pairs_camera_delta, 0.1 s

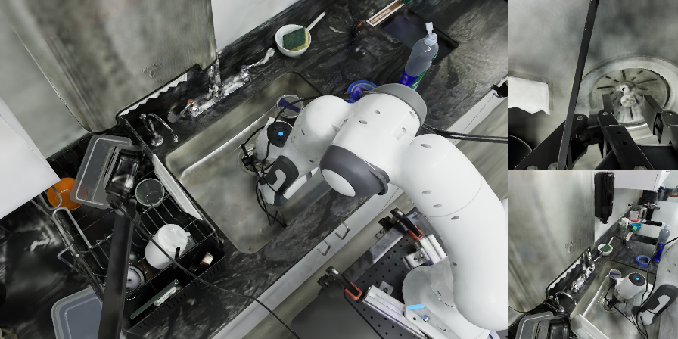R 15 -33 1361, -13 16 98, -90 39 -19, 31. Camera 1209, 1 -46 -89

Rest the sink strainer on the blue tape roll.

position x=-10 y=+3 z=+20 rotation rx=+0.4 ry=-0.9 rz=+0.6 grip=-1
